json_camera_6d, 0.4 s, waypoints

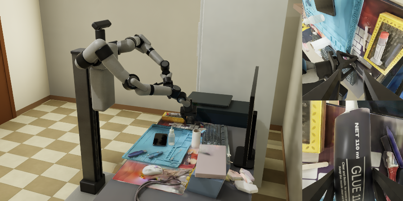R 252 125 1978, 20 78 59, 97 -7 -23, 49. L 125 -29 2055, 11 90 -43, 8 42 90, 31. Camera 843, 0 -94 -34
{"right": {"position": [0.252, 0.125, 1.978], "rotation": [0.135, -0.622, 0.772, 0.970, -0.074, -0.230], "gripper": 0.049}, "left": {"position": [0.125, -0.029, 2.055], "rotation": [-0.991, 0.133, 0.021, 0.076, 0.422, 0.904], "gripper": 0.031}}

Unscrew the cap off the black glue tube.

{"right": {"position": [0.216, 0.092, 1.896], "rotation": [-0.201, -0.793, 0.575, 0.908, -0.371, -0.195], "gripper": 0.006}, "left": {"position": [0.130, -0.029, 1.986], "rotation": [-0.863, 0.451, 0.229, 0.420, 0.386, 0.822], "gripper": 0.030}}
